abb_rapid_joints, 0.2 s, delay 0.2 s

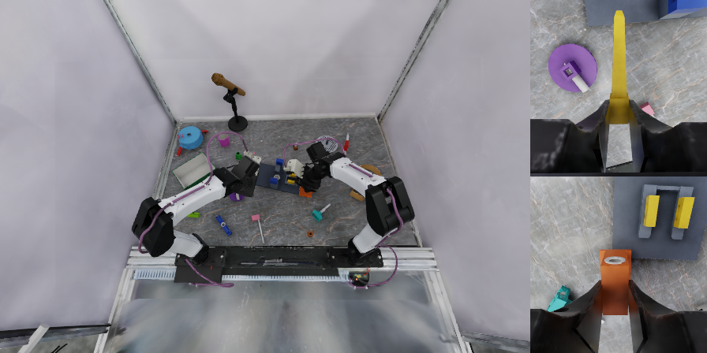R joints 25 93 62 -40 -22 -48, 280 -128 81, 10 46 -88, 98 -22 0, 26. L joints -42 80 57 -38 -12 -19, 248 112 122, 48 -16 -86, -33 -94 -1, 18. Camera -173 0 971, 50 5 -87, 1 -100 -5
T_ROB_R: MoveAbsJ [24.8,93.4,61.7,-40.3,-21.6,-48.4], vmax, fine, tool0;
T_ROB_R: g_MoveTo 26.0;
T_ROB_L: MoveAbsJ [-42.0,80.4,57.4,-38.4,-12.3,-19.4], vmax, fine, tool0;
T_ROB_L: g_MoveTo 17.8;

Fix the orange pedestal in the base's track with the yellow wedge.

T_ROB_R: MoveAbsJ [19.2,101.3,70.9,-40.9,-24.0,-52.8], vmax, fine, tool0;
T_ROB_R: g_MoveTo 0.0;
T_ROB_L: g_MoveTo 0.0;
